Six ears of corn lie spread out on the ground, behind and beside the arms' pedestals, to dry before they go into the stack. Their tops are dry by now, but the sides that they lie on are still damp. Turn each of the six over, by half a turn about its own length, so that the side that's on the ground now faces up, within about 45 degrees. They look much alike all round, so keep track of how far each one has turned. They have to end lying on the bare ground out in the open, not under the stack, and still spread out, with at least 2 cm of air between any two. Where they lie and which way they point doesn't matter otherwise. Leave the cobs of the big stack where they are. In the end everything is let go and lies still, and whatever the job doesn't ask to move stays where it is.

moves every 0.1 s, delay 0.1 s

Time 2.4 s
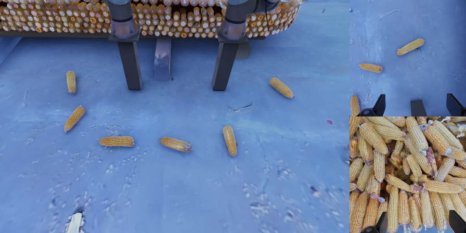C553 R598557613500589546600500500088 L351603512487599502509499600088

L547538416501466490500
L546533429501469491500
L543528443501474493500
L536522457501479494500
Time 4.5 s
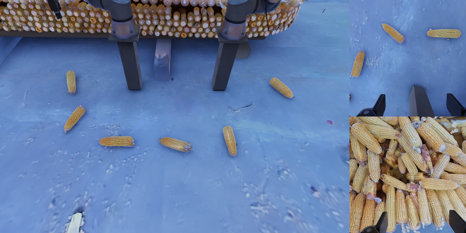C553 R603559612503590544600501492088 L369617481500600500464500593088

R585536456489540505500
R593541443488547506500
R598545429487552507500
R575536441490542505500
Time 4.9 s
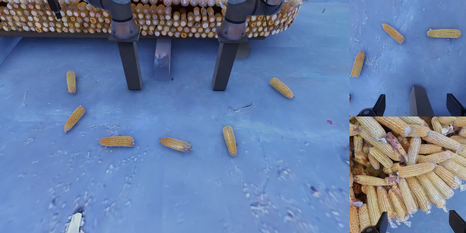C553 R623567603512593534592503461088 L369617481500600500464500593088

R574537429489545506500
R571539416489548507500
R572543398487555509500
R555535416490545507500
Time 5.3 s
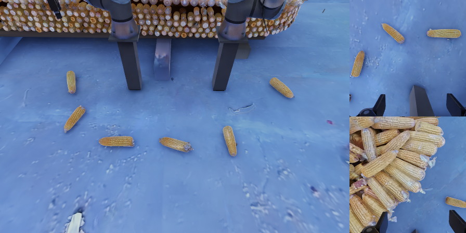C553 R642576586517597519570501429088 L369617481500600500464500593088

R549537405490548508500
R541537396490551509500
R535540382489556510500
R524532404491545508500
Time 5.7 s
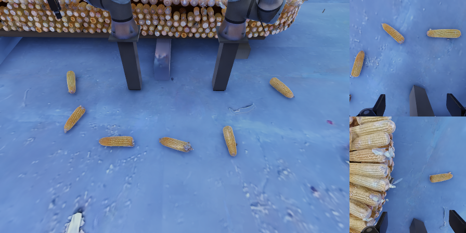C553 R656585563515599503535498407088 L369617481500600500464500593088

R515532400491547509500
R505531398492547509500
R496532393492550510500
R488531393492551510500
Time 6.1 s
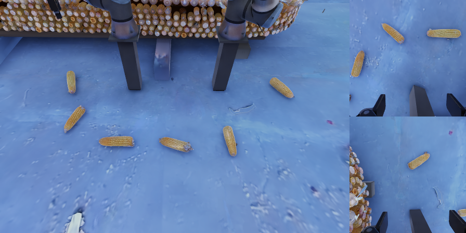C553 R661593538507599491496491400088 L369617481500600500464500593088

R480529399492549510500
R475526410493545509500
R474522425494539508500
R475517441496531507500
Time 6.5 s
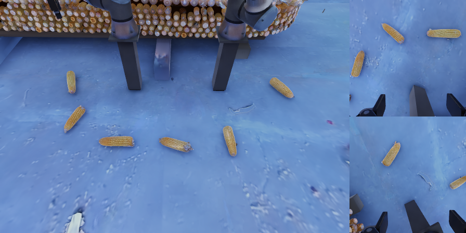C553 R658600513494599484458483411088 L369617481500600500464500593088

R480512458497523505500
R487508473498514504500
R492505485499508502500
R496503492499504501500
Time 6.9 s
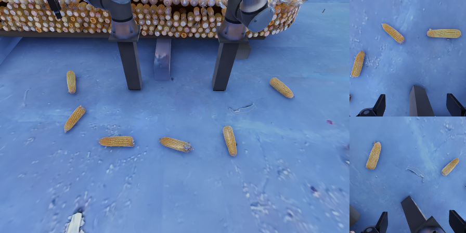C553 R653603502486598483441478422088 L369617481500600500464500593088

R498502496
R498501498
hold
hold
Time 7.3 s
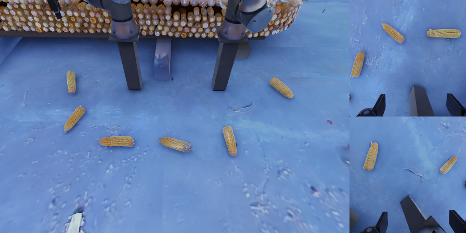C553 R653604501485597483439478424088 L369617481500600500464500593088

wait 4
R503501501
R509505504501501500500
R519511507
R531519512501502499500
R543528516501503498500
R554538521502504498500
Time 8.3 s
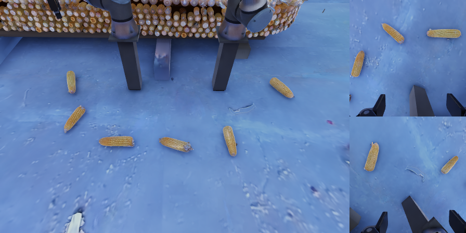C553 R656606502485597484438478425088 L369617481500600500464500593088

R563550524502505497500
R570562526502505497500
R575574528503506496500
R576586528503507496500
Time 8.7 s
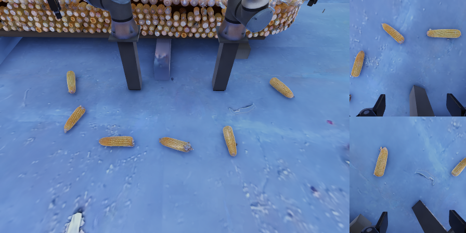C553 R670617507486598486435480427088 L369617481500600500464500593088

R575597528503507496500
R572608526503508496500
R553586519502506497500
R547593517502506497500
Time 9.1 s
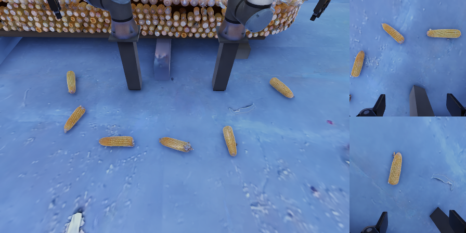C553 R689639514489599489430484430088 L369617481500600500464500593088

R542600515503506497500
R538614515503507496500
R533626513503507496500
R522600509503506497500
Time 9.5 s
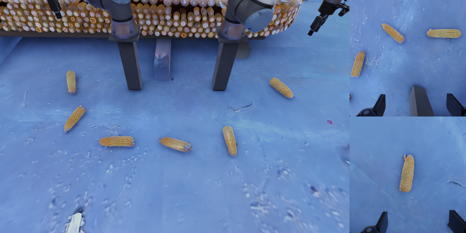C553 R700662518491599491426488434088 L369617481500600500464500593088

R515602506503506497500
R507604504503506497500
R500611501503507496500
R492615499503507496500
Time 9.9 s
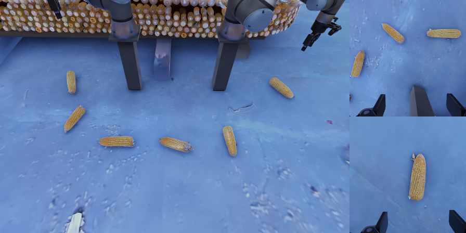C553 R704688520494600494423491437088 L369617481500600500464500593088

R484613497503507496500
R477607495503506496500
R472597493503506497500
R469586492503505497500
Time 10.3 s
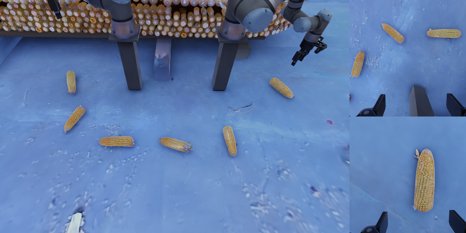C553 R702715520497600497419496442088 L369617481500600500464500593088

R469574492503505498500
R471561493502504498500
R475548494502503499500
R481534495
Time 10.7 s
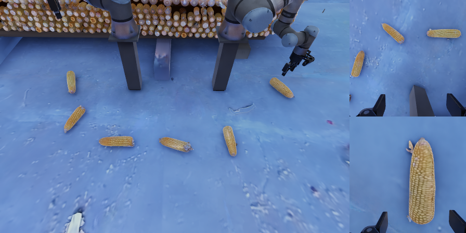C553 R695733518499600499417499445088 L369617481500600500464500593088

R487522497
R492513498
R496507499
R498504500
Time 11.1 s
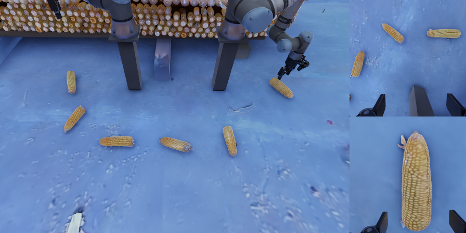C553 R691740517499600500416499446088 L369617481500600500464500593088

R499503500
hold
hold
hold
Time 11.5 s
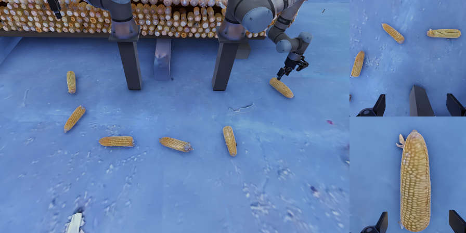C553 R691741517499600500416499446088 L369617481500600500464500593088

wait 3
R501511501
R500538503
R498566504
R496573504500499499500
R496559504
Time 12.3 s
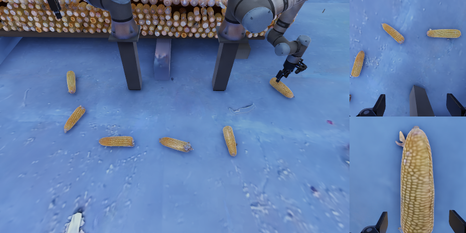C553 R691748517499600500416500446088 L369617481500600500464500593088

R496540502
R497522501
R498511501
R499505501
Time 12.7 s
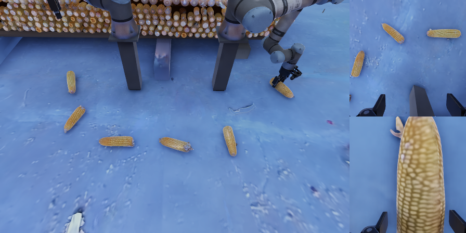C553 R690759518500600500416500446088 L369617481500600500464500593088

R499502501
hold
hold
hold
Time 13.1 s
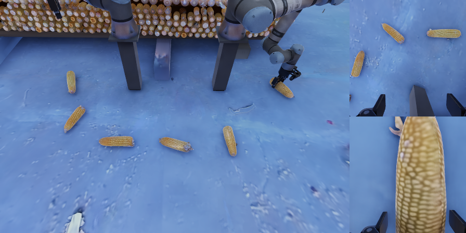C553 R690761518500600500416500445088 L369617481500600500464500593088

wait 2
R500499499500500501460
R500499499500500501460
R500499499500500500460
hold
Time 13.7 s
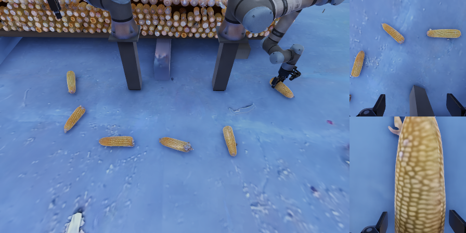C553 R690761518500600500416500445080 L369617481500600500464500593088

R502499500500500500460
R502500500500500500460
R501500500500500500460
R501500500500500500460
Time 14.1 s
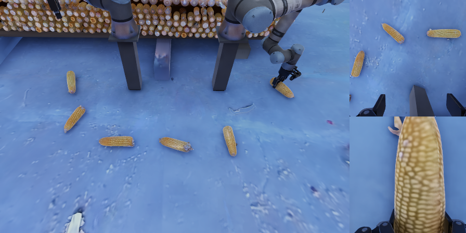C553 R690760518500600500416500445062 L369617481500600500464500593088

R501490501
R501480501
R500481500
R499485500
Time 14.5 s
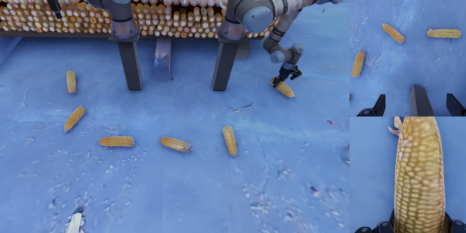C553 R691758518500600500416500445062 L369617481500600500464500593088

R498491500
R498496500
R498498500
hold
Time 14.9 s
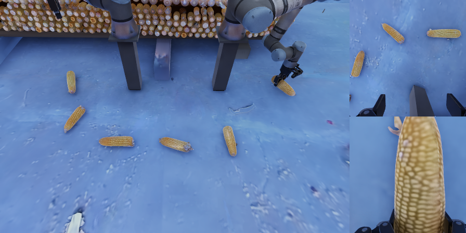C553 R690755518500600500416500445062 L369617481500600500464500593088

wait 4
R501499494499503500490
R502495475498511499490
R502489447495523499490
R499481413492537498490
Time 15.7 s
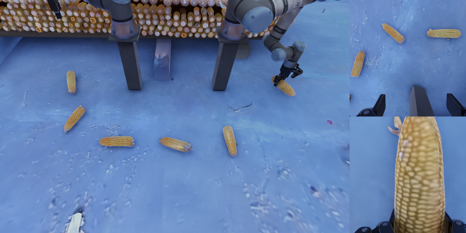C553 R690755516500600499415500448062 L369617481500600500464500593088

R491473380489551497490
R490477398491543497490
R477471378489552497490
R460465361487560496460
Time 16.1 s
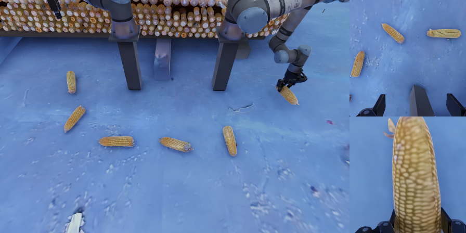C553 R690750493500600492402499480058 L369617481500600500464500593088

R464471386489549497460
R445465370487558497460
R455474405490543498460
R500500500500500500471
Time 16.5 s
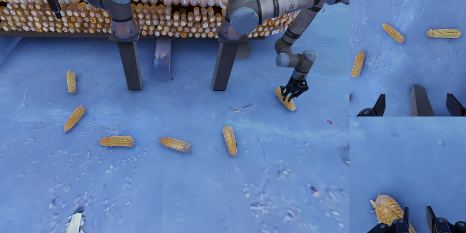C553 R681742464498598483403502524023 L369617481500600500464500593088

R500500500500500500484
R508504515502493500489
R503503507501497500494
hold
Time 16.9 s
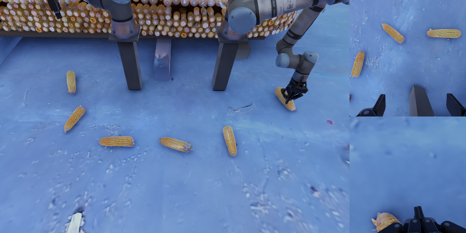C553 R680741460497598482405503530001 L369617481500600500464500593088

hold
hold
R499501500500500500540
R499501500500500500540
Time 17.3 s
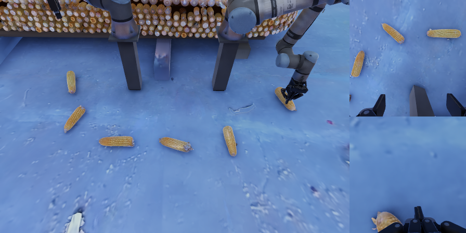C553 R680741460497598482405503530000 L369617481500600500464500593088

R500501500500500500540
R500501500500500500540
R500500500500500500540
R500500500500500500540
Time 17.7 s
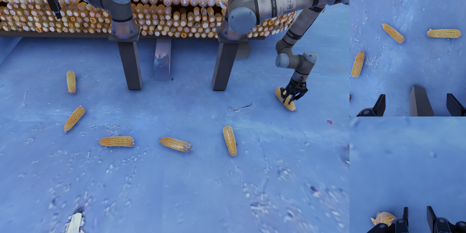C553 R680741460497598482405503530035 L369617481500600500464500593088

R500500500500500500540
R500500500500500500540
R500500500500500500534
R500500500500500500519
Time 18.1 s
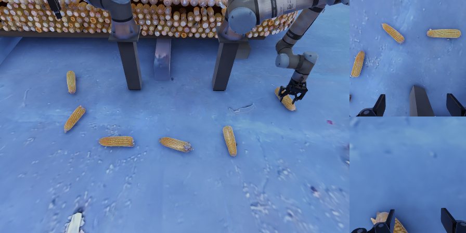C553 R680742460497598482405503530074 L369617481500600500464500593088

R500500500500500500508
R500500500500500500507
hold
R505500508502495500500
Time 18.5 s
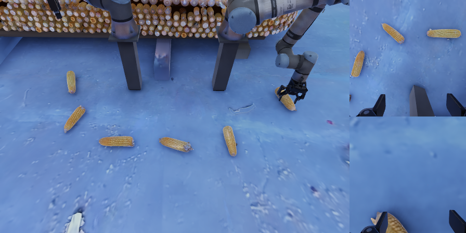C553 R680742460497598482405503530088 L369617481500600500464500593088

R515500530506484501500
R527499558511469502500
R535497584515456502500
R537494596517451501500
R531494587515456501500
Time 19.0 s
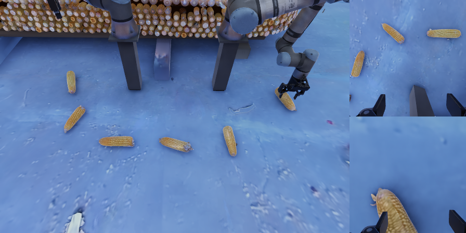C553 R685742471499599489400500509087 L369617481500600500464500593088

R522495563511468500500
R513496540507480500500
R508497522503489500500
R505498511502495500500
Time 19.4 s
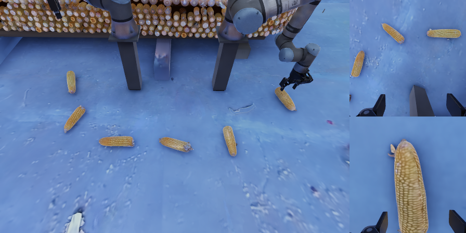C553 R690741488500600499402499479087 L369617481500600500464500593088

R503498505
R502498502
R502498501
hold
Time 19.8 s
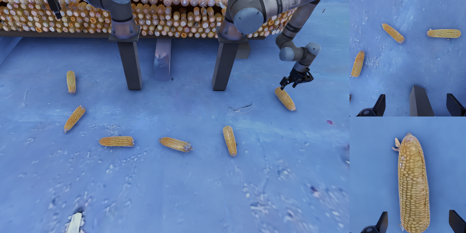C553 R691741490499600500403500476087 L369617481500600500464500593088

hold
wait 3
R500514501499499500500
R501543503499496500500
R499572506499494500500
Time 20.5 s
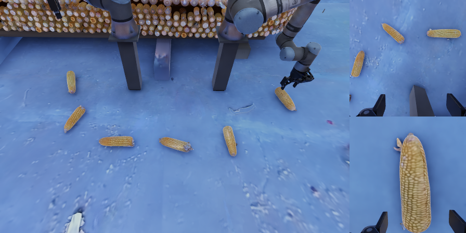C553 R692741491500600500403500476087 L369617481500600500464500593088

R497580507500493500500
R496565506500494500500
R495544504500496500500
R496525502
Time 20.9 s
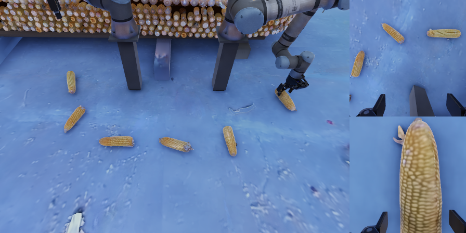C553 R692757492500600500404500471087 L369617481500600500464500593088

R497513501
R497507501
R498504500
R498502500
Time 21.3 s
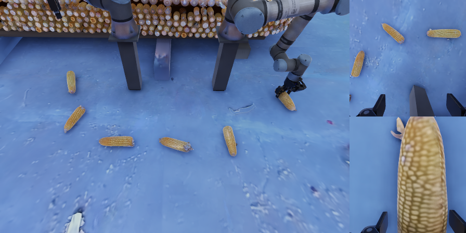C553 R691761492500600500405500470087 L369617481500600500464500593088

hold
hold
hold
hold
R500499500500500500460
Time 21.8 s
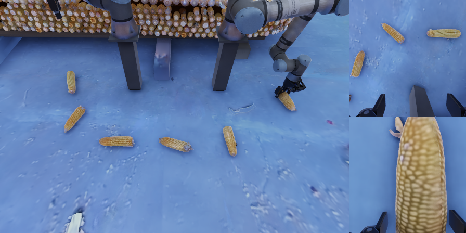C553 R691762492500600500405500470087 L369617481500600500464500593088

R500499500500500500460
R500499500500500500460
hold
R501499500500500500460
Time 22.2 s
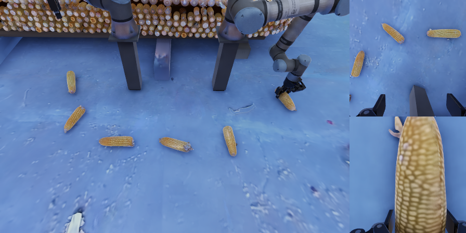C553 R691762492500600500405500470067 L369617481500600500464500593088

R501499500500500500460
R501499500500500500460
R501500500500500500460
R501490500
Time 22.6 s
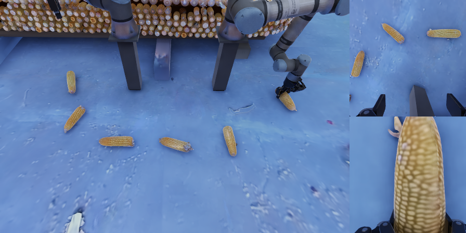C553 R691761492500600500405500470062 L369617481500600500464500593088

R500480500
R500481500
R500485500
R499491500
R499496500
